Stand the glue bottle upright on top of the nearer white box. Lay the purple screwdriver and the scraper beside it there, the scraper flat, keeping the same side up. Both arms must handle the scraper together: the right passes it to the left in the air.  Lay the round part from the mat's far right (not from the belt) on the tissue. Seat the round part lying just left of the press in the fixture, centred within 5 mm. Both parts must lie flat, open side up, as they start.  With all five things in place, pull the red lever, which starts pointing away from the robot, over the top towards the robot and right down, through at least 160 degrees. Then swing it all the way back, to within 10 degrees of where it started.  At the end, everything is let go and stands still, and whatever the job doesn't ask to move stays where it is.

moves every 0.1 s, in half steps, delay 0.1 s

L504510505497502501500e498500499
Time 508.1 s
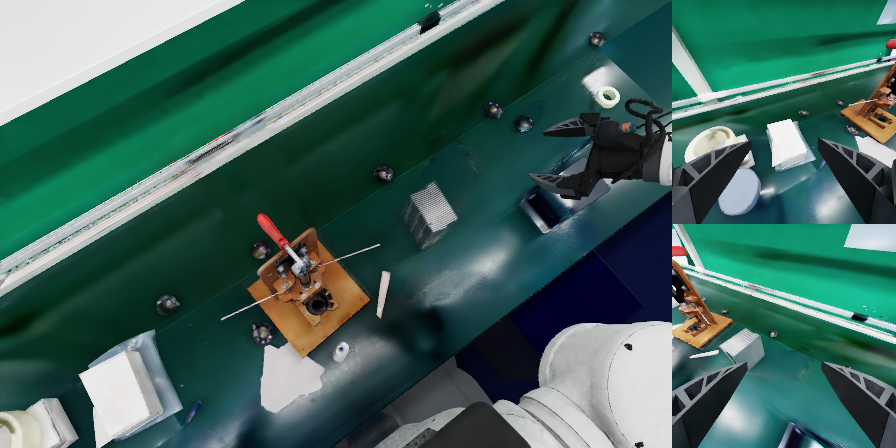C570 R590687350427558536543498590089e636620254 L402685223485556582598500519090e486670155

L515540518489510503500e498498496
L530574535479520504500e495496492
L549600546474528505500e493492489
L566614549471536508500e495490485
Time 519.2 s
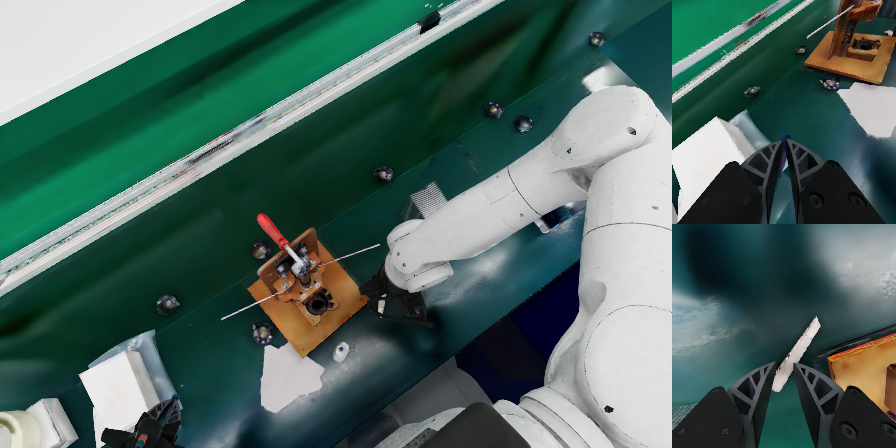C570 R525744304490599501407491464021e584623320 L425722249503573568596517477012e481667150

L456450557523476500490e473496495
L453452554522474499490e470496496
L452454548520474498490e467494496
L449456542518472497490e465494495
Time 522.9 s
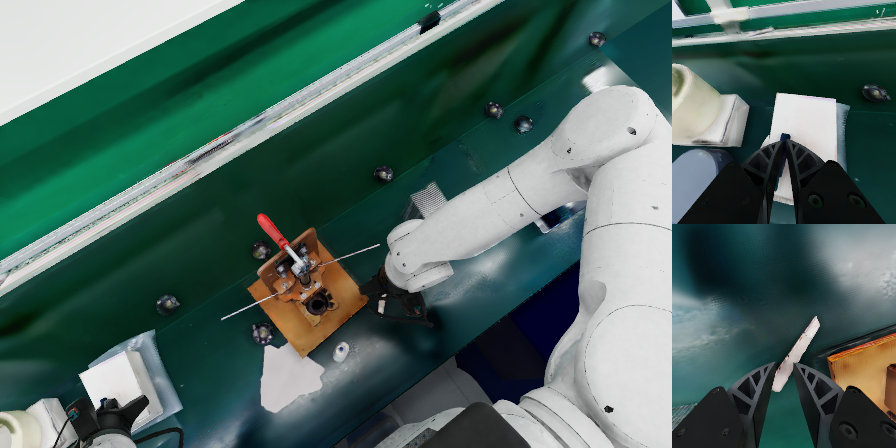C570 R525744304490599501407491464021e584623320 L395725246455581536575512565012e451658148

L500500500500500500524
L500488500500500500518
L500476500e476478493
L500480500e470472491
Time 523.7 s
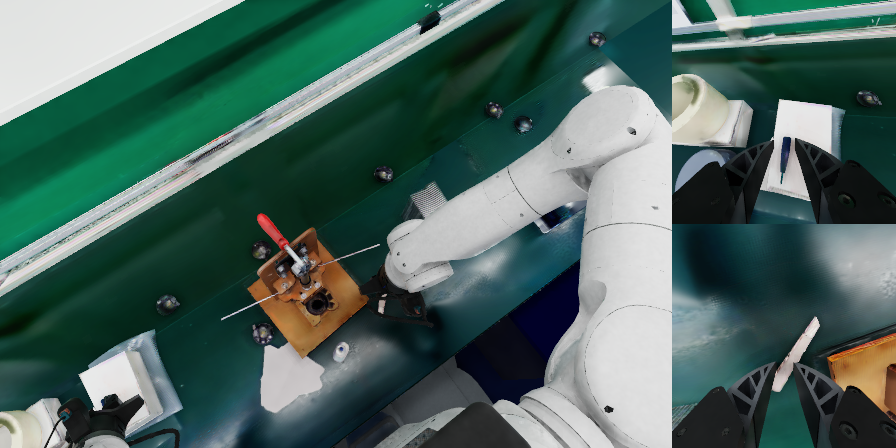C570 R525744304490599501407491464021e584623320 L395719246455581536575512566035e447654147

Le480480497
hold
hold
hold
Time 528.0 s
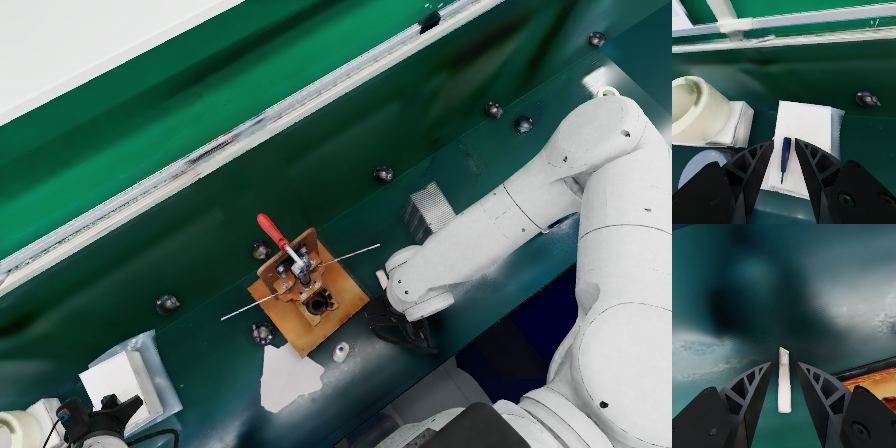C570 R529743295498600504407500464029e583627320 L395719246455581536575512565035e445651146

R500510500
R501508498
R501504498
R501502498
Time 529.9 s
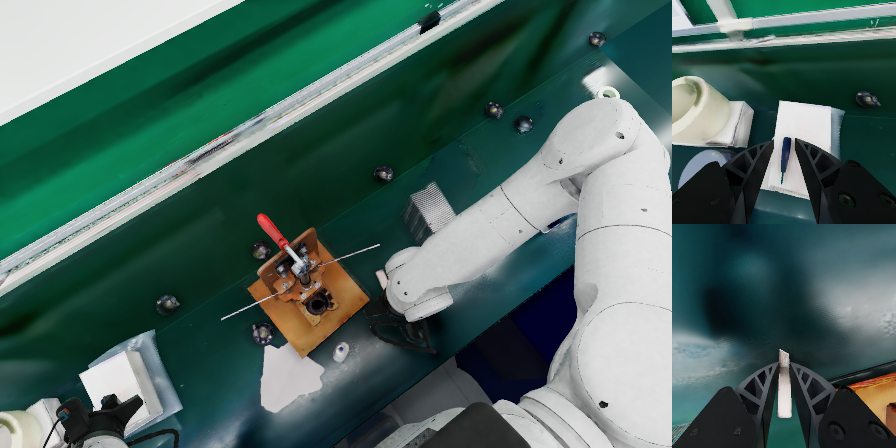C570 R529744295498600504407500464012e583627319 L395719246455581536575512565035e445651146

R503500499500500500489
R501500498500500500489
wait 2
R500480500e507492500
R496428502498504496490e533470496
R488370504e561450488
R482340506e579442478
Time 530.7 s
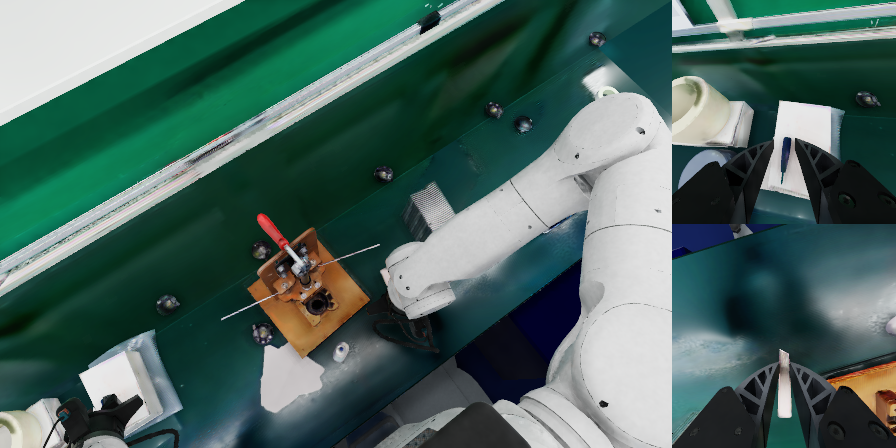C570 R530735294501600503406502465012e587624319 L395719246455581536575512565035e445651146

R492350502502498508490e576450471
R495398501505496508490e554468477
R496456500e521488489
R496488500
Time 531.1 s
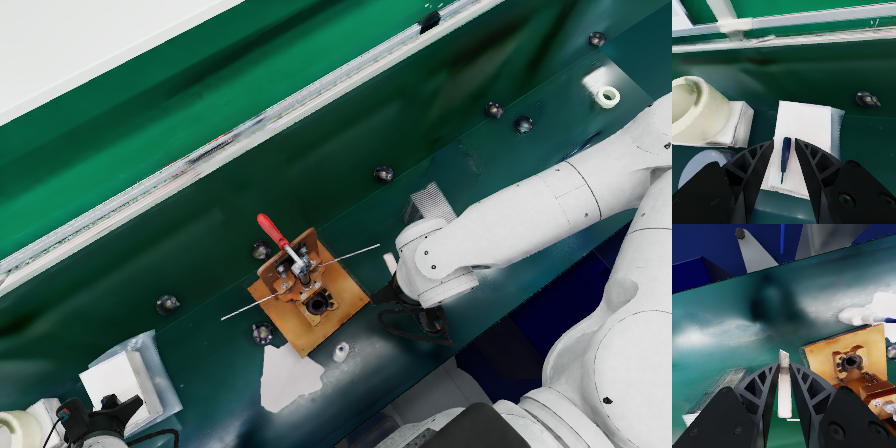C570 R530711294499600505407501464012e599616315 L395719246455581536575512565035e445651146

R496496502
R496496502
R496496502
R496498502
hold
R485488517507490504490e500492500
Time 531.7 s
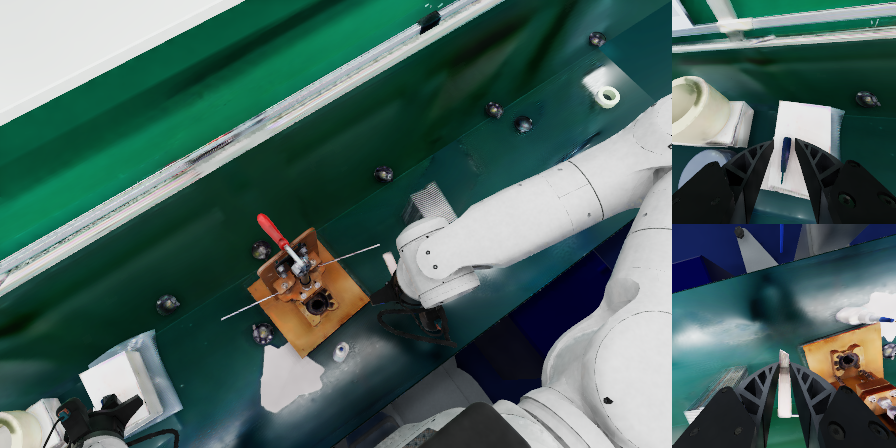C570 R529710294498600505407500464012e600615314 L395719246455581536575512565035e445651146

R455458559523470512490e498476503
R428420599542450516490e496456502
R420392613552440515490e497446501
R431390598550446510490e499448497
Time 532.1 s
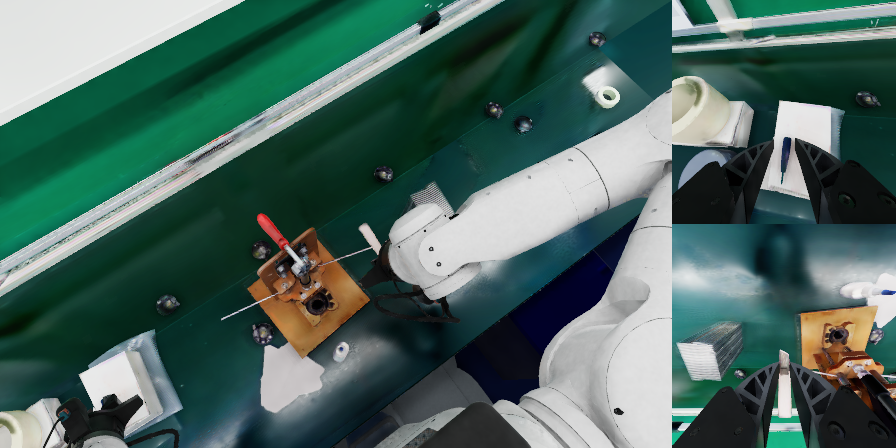C570 R519698309486596524420504440012e599610315 L395719246455581536575512565035e445651146

R457420563537468504490e499466497
R484466523515488502490e498486499
R496494502
hold
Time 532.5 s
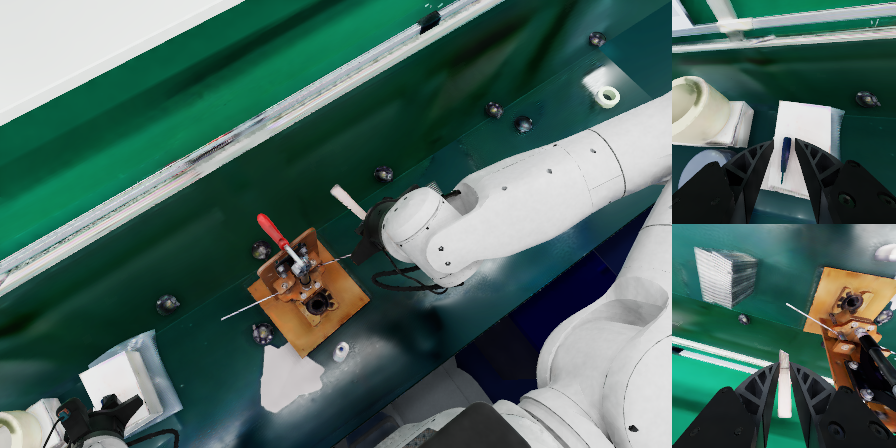C570 R511685320477589540434516427012e599603314 L395719246455581536575512565035e445651146

hold
hold
R490498505503496499490e491496504
R461490518509484501490e474484512
R424480533517468503490e451470519
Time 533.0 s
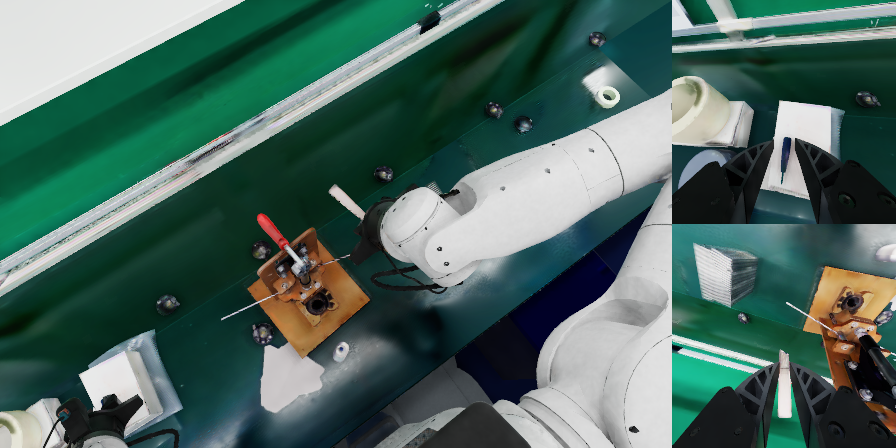C570 R509684321475588541436517425012e597602315 L395719246455581536575512565035e445651146

R396470544525456501490e427456524
R379464546533448496490e408444521
R372460542538440491490e392436512
R373458535541438483490e386430499
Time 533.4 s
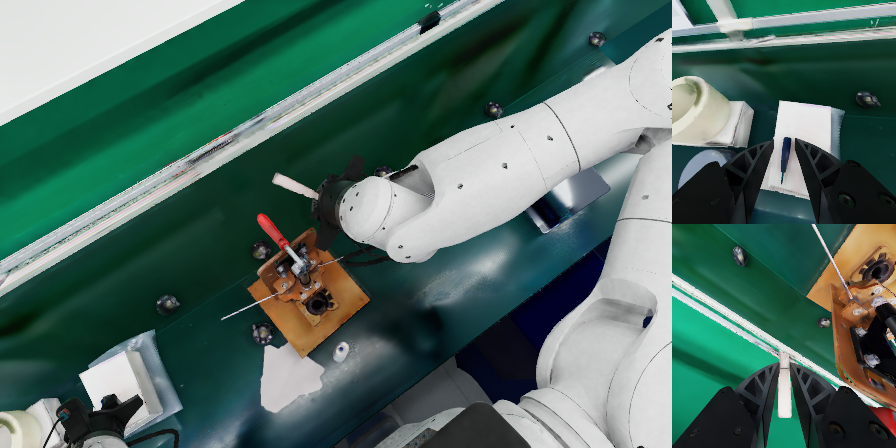C570 R486678329460580546466533412012e582593318 L395719246455581536575512565035e445651146

R384456533543442475490e384430486
R395456530545450471490e389434475
R412458529543458472490e400440465
R431460526537466473490e418450462
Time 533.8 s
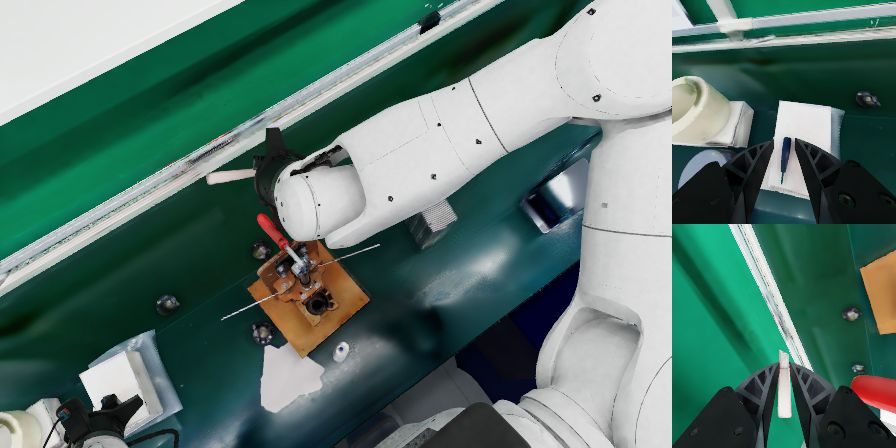C570 R463669335454573551511561422012e560579316 L395719246455581536575512565035e445651146

R450466524531478479490e438464467
R470478515519488488490e461480479
R490492505508496495490e486492492
R498498503
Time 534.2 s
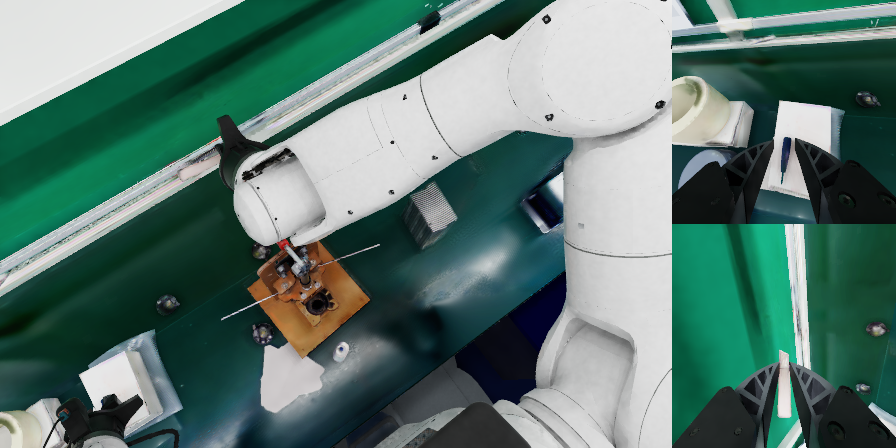C570 R455664338455569557530572437012e548573310 L395719246455581536575512565035e445651146

hold
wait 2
L499498506503500499500e499502502
L497490524508504502500e496504507
L492480551514508504500e492510514
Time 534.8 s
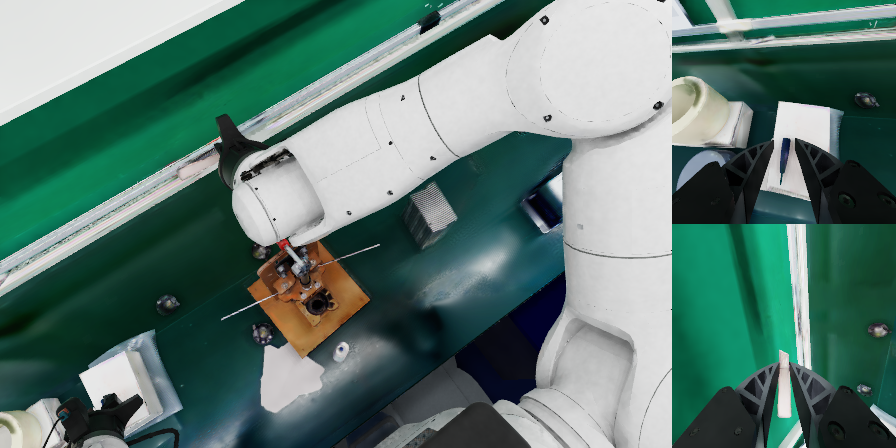C570 R454664339455568558530572437012e548572310 L395718247455581538575511565035e445652147

L491470576521510504500e488516523
L489454599528514508500e484518530
L493440615532520510500e481518535
L500426631535526512500e477520542
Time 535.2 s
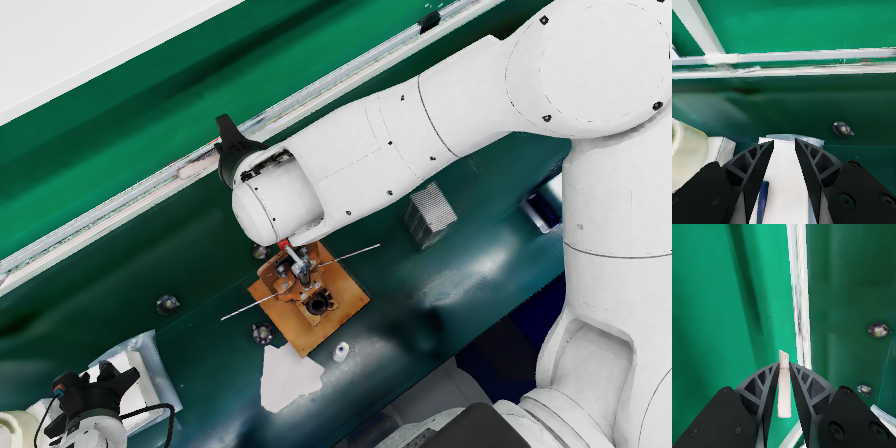C570 R454664339455568558530572437012e548572310 L394711264456571555581504559035e442654151

L506408640539532517500e474520550
L518394644540538519500e472516553
L531386641538542523500e466514559
L546376636534546528500e464508563
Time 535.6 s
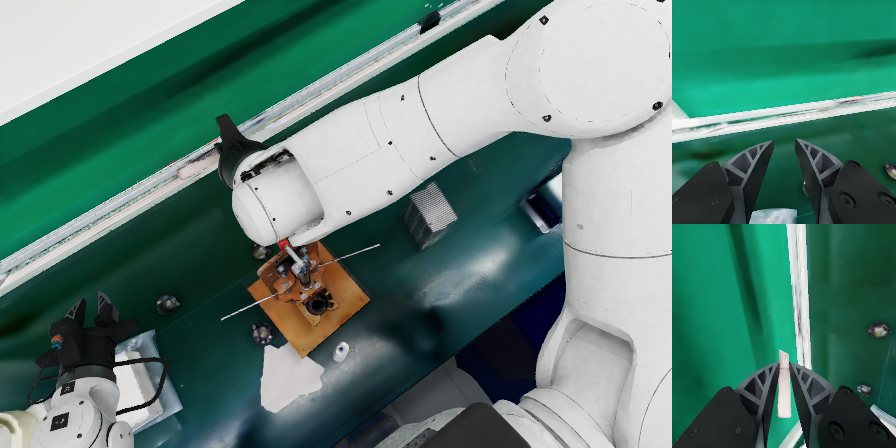C570 R454664339455568558530572437012e548572310 L397692293467547582593502536035e437658161

L563376623531552530500e464504567
L576380609528556535500e464498567
L585392591523556540500e464492567
L591408574516556543500e464486567
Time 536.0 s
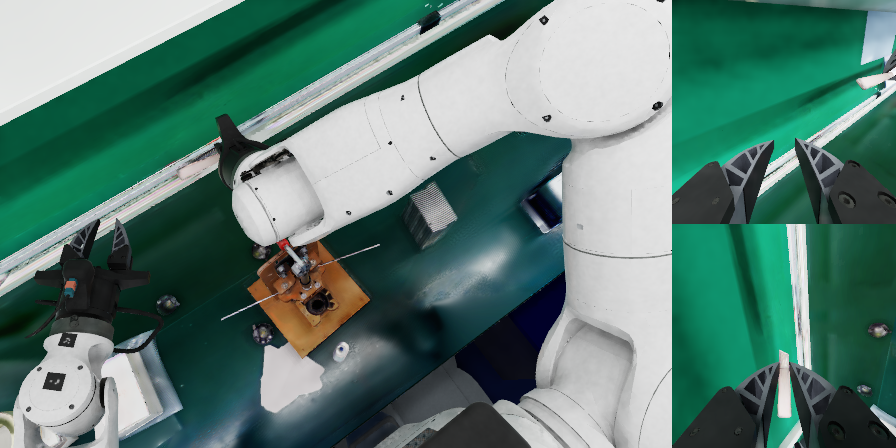C570 R454664339455568558530572437012e548572310 L413668316496523597598521499035e430658174

L590428557512554545500e463480564
L581448540507552546500e465474561
L569470525499548548500e470472557
L553482516496542549500e472470553
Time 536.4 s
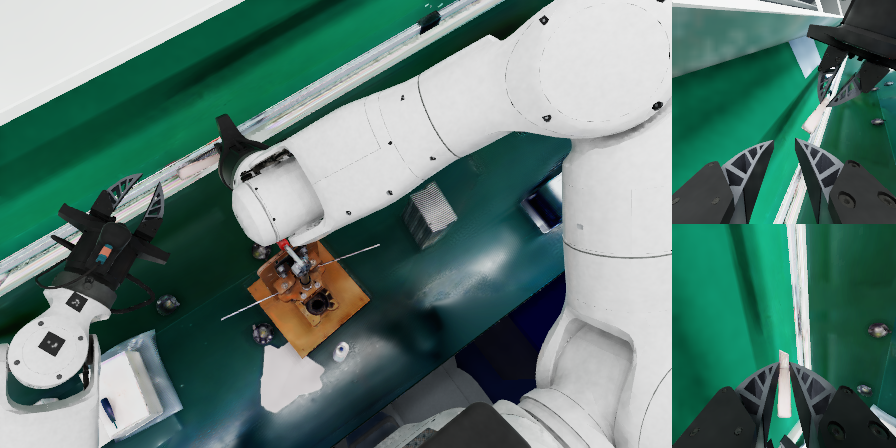C570 R454664339455568558530572437012e548572310 L432657326528522593577552464035e423654186

L540492508494538545500e476470547
L522502502491532541500e480470541
L510506499493524535500e482472534
L502506497493518531500e487476525
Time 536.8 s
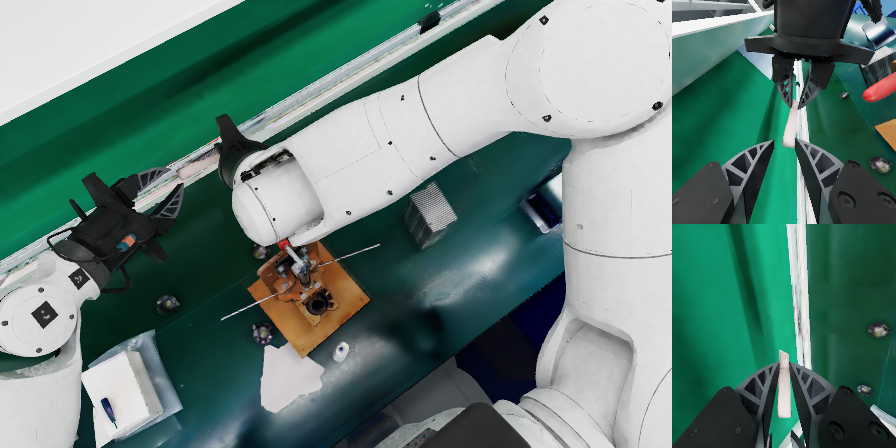C570 R454664339455568558530572437012e548572310 L439658327542539582545570444035e419648195

L498506496494514522500e490482520
L497500501497508512500e494490513
L499500502499502506500e499496506
hold
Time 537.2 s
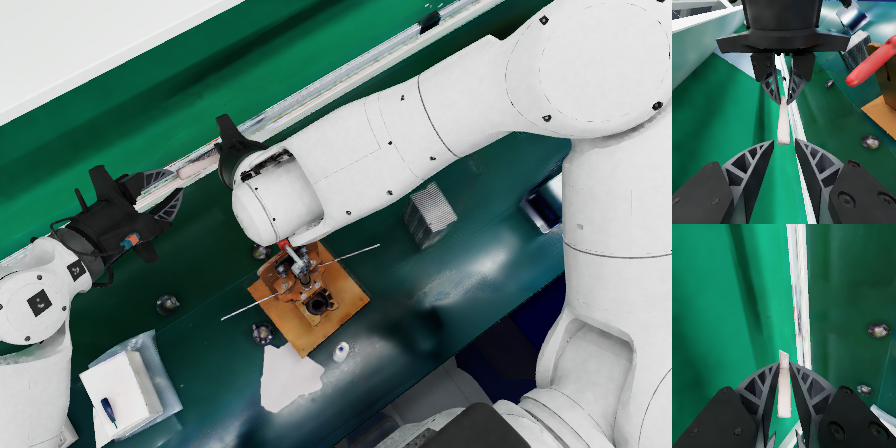C570 R454664339455568558530572437012e548572310 L439659326543547577530573438035e417645198

hold
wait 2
L508510517e502504515
L521528546e509508543
L527530552e510508548
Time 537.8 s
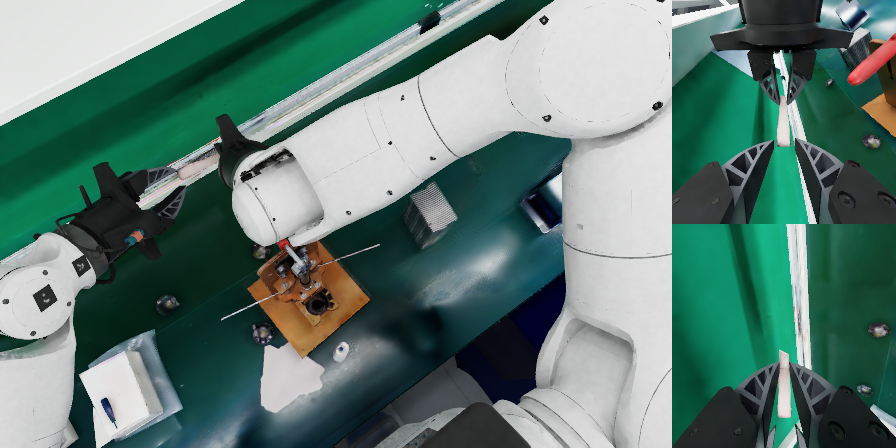C570 R454664339455568558530572437012e548572310 L440661329543548577529573438035e417645200

L518512528e505502526
L504500509
L496498502
hold
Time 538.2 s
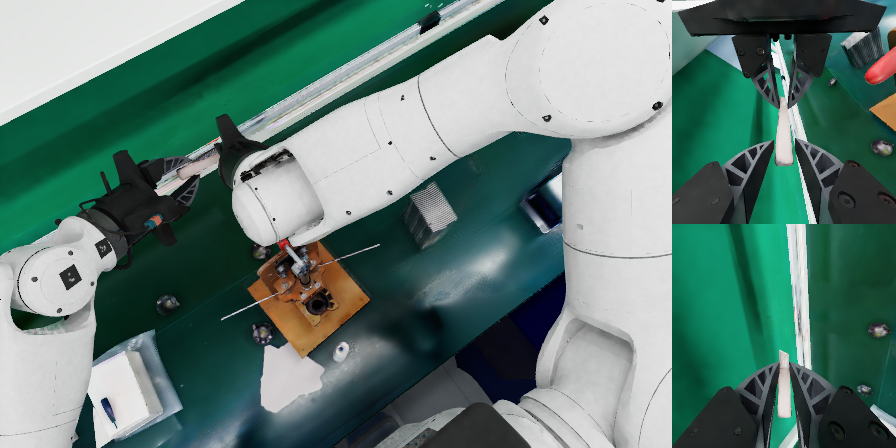C570 R454664339455568558530572437012e548572310 L444663333543548576529573438035e418646205

hold
L497500501500500500464
L499500502500500500464
L500500500500500500480
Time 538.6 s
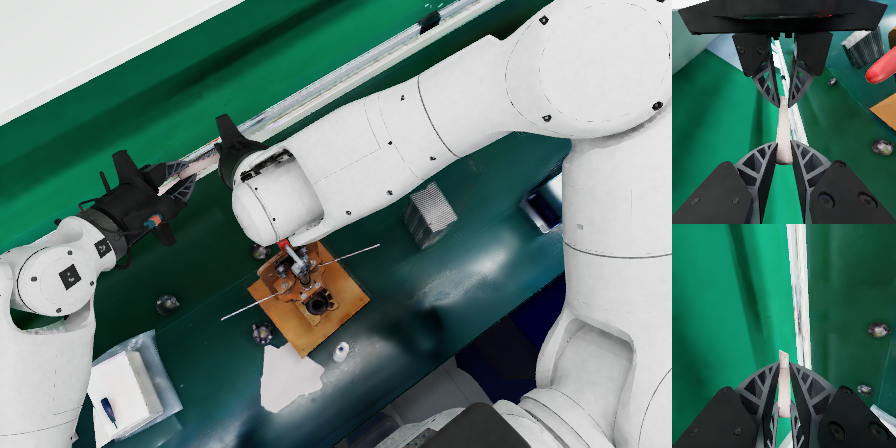C570 R454664339455568558530572437012e548572310 L443663333543548577529573438019e418646205

L500500500500500500482
L500500500500500500482
L500500500500500500482
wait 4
R500500500500500500540
R500498500500500500540
R500498500500500500539
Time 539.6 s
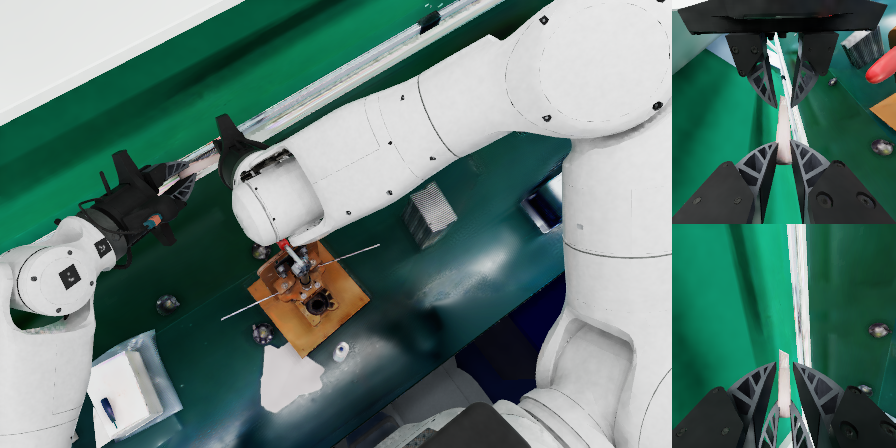C570 R454664339455568558529572437031e548572310 L443663333543548576529573438019e418646205

R500500500500500500519e497492493
R500498500500500500506e497492493
hold
hold
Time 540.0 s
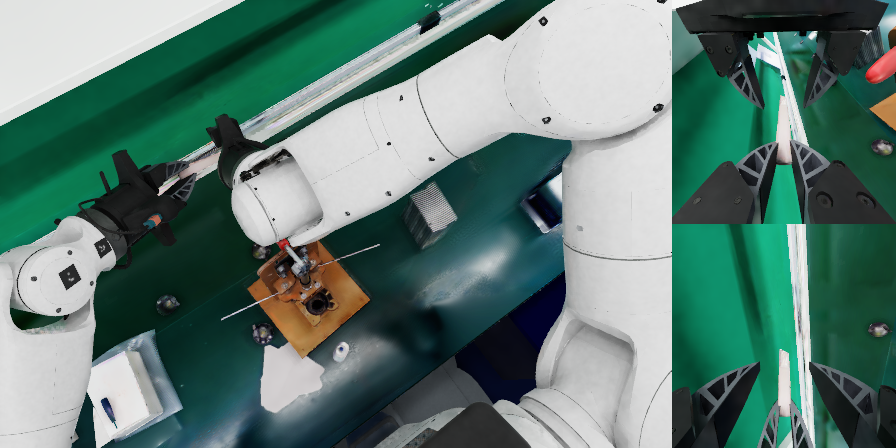C570 R454663339455568558530572437060e548571309 L443663333543548576529573438019e418646205

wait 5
R509490489e513494498
R523466470e534482495
R524456465e539478493
R510474480e521488496
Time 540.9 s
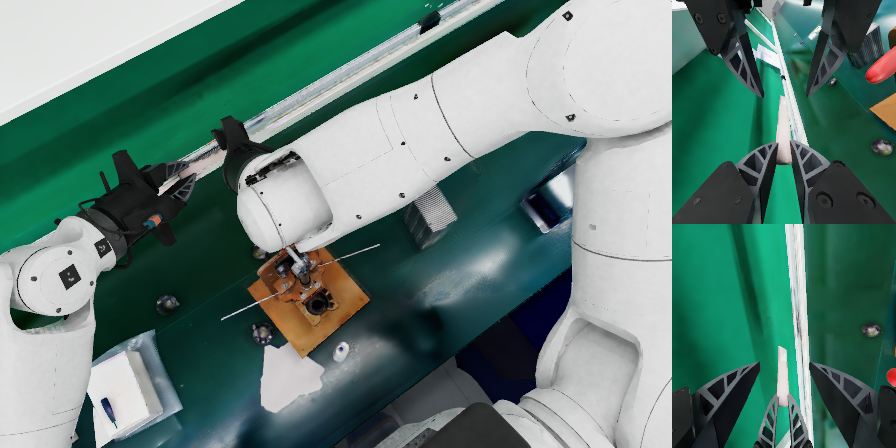C570 R458660335456569558530572437060e551570309 L443663333543548576529573438019e418646205

R503494495
hold
hold
hold
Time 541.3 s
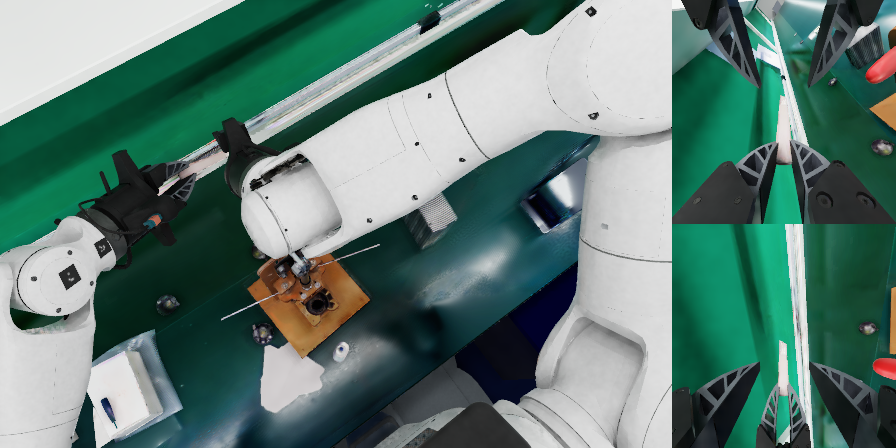C570 R458658333455569557530572437060e553569309 L443663333543548576529573438019e418646205

R503502502496502502500e506502501
R515512507485510505500e518506509
R530524509471518508500e533514515
R542536512461528514500e549524523
R551544512451536519500e563534527
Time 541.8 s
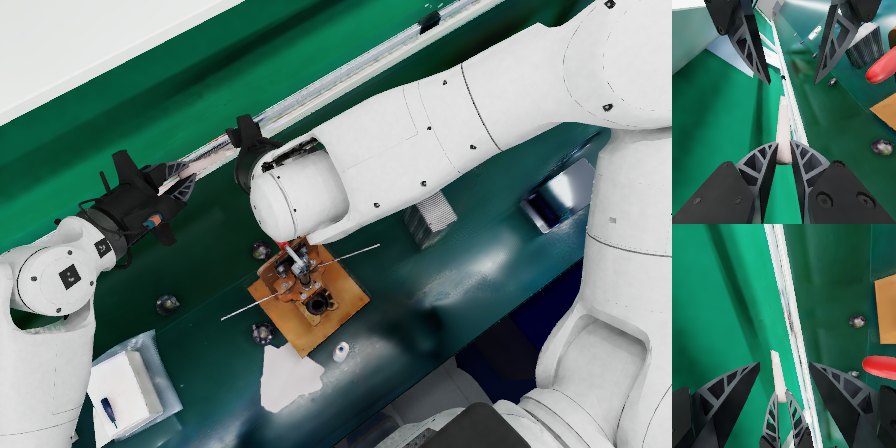C570 R462661334457574551519563425060e558571311 L443663333543548576529573438019e418646205

R555548510441544525500e578542526
R558546509433550529500e589550523
R557540511431558537500e600558516
R555534517427566542500e605566508
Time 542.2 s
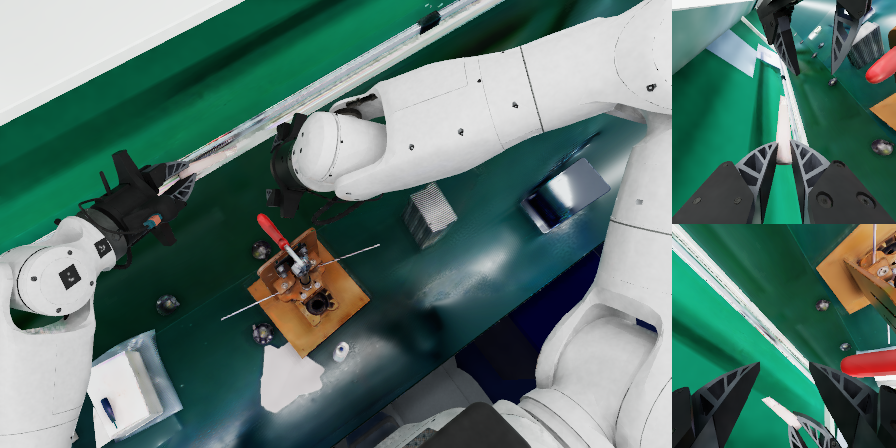C570 R473670335454584529481522404060e574580315 L443663333543548576529573438019e418646205

R558532521428570545500e608572495
R559526534430574546500e608576484
R567526543431578547500e606578471
R577526558436584548500e602578459
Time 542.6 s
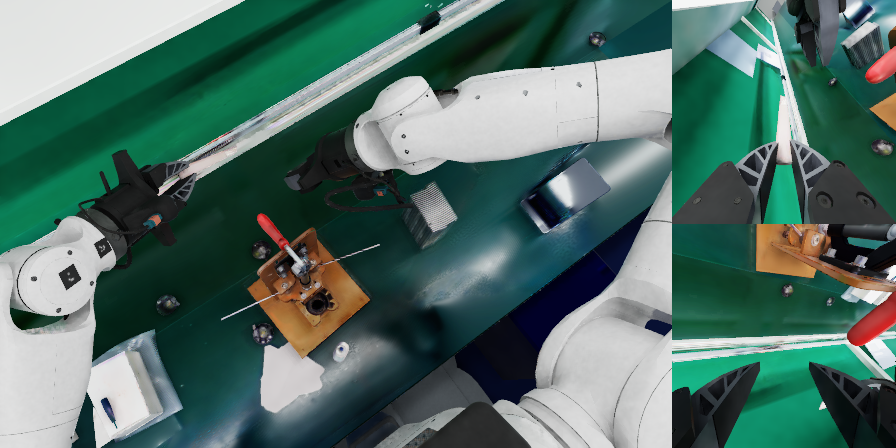C570 R484675340436575515438461432060e596594313 L443663333543548576529573438019e418646205

R590534564439586543500e595576448
R601542561444584538500e584572439
R610548558450582535500e574564432
R616556545454576530500e563558431
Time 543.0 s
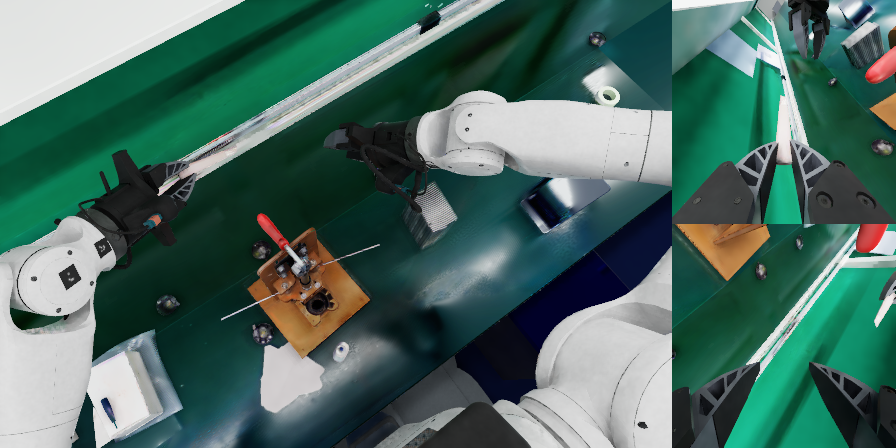C570 R503682353427562529436424501060e615609303 L443663333543548576529573438019e418646205

R612560531459568524500e552548433
R603554523465560519500e540540438
R584550509472548516500e529534448
R563538503480534509500e521524461
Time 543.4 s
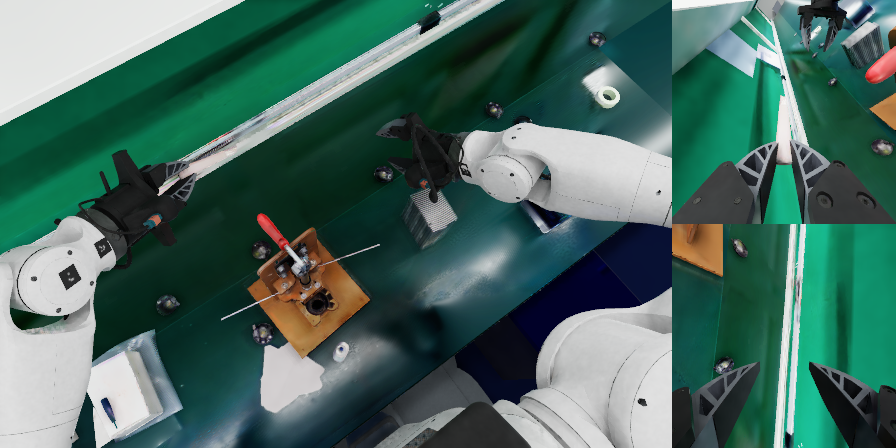C570 R524693359435561545462422550060e625618290 L443663333543548576529573438019e418646205

R538524500488520504500e511512478
R514512499495508501500e503504490
R503504499
hold
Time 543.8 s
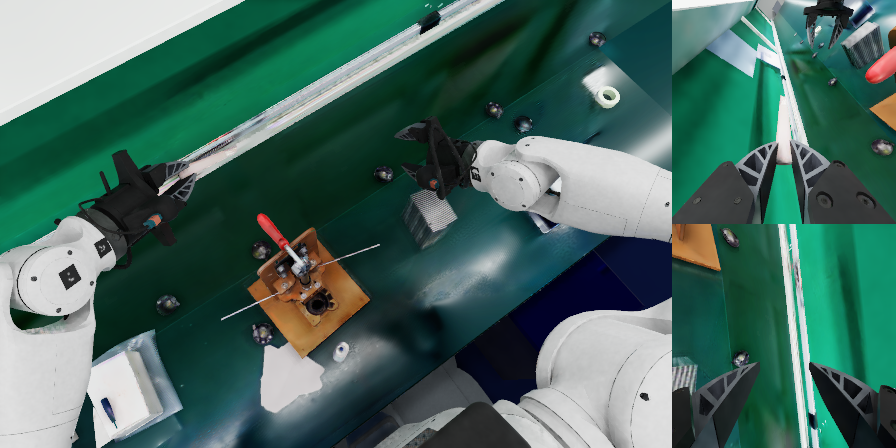C570 R531697359438562549471425559060e627621286 L443663333543548576529573438019e418646205

hold
hold
R507504504e501500498
R517510510498506499500e500496500
R533518522492512498500e500492504
